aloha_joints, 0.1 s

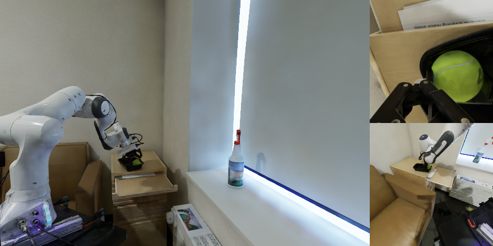R joints 15 63 2 -70 -40 146 11, 793 188 38, 38 -23 -89, -48 78 -41, 64. Camera -388 -814 520, 88 46 -12, 46 -89 1
[0.259, 1.101, 0.042, -1.225, -0.704, 2.553, 0.196, 0.73]

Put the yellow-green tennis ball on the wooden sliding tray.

[0.247, 0.999, 0.058, -1.317, -0.703, 2.539, 0.190, 0.27]
